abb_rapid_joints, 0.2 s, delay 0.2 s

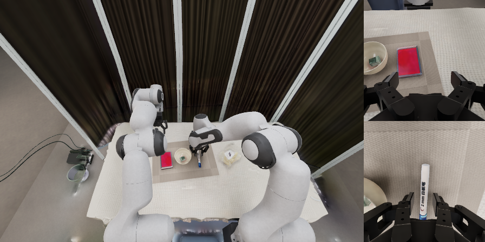R joints -4 31 28 -119 -12 133 -16, 475 -20 39, -24 0 -97, 5 -100 -1, 32. L joints 4 54 -5 -58 5 66 136, 572 265 158, -71 2 -70, 3 100 0, 85. Camera -63 73 1067, 64 2 -77, -1 -100 -3
T_ROB_R: MoveAbsJ [-4.5,31.4,28.5,-119.1,-12.3,133.4,-16.3], vmax, fine, tool0;
T_ROB_R: g_MoveTo 31.9;
T_ROB_L: MoveAbsJ [3.7,53.6,-4.6,-57.8,4.5,66.1,135.8], vmax, fine, tool0;
T_ROB_L: g_MoveTo 84.8;

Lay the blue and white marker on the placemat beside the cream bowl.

T_ROB_R: MoveAbsJ [-8.7,22.0,31.3,-113.0,-7.7,118.2,-21.5], vmax, fine, tool0;
T_ROB_R: g_MoveTo 84.7;
T_ROB_L: g_MoveTo 85.0;
